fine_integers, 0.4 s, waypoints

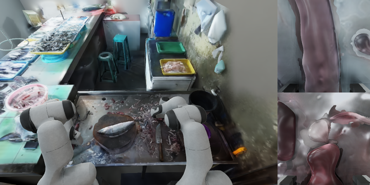R 613 -222 23, -1 0 -100, -8 -100 0, 67. L 300 573 12, -32 4 -95, -13 -99 0, 62. Camera -86 -12 1129, 68 2 -73, 4 -100 1
61343,-22227,2252,31357,-1188,-202,6712,30036,57271,1235,-30682,1937,5141,6224

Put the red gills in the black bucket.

61948,-22168,1303,31363,-1190,-61,7042,30039,57273,1513,-30697,1904,5132,6218
